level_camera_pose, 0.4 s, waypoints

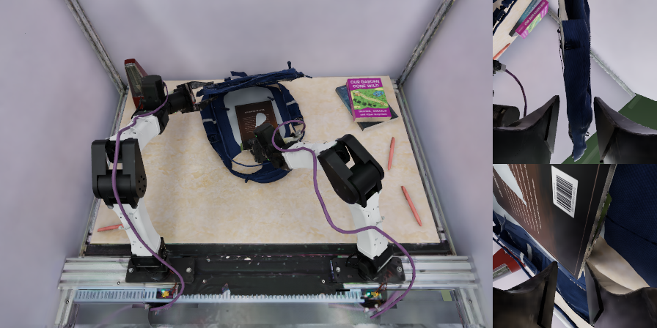R -6 927 580, -20 71 67, 21 70 -68, 31. L -138 721 660, 76 27 59, -26 -71 65, 40. Camera 956, -3 88 48, 100 3 0
R498732395480571567521570432031 L466680415576527559474429565040

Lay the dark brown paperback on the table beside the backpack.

R498733400478572566523569432033 L466680415576527559474429565015
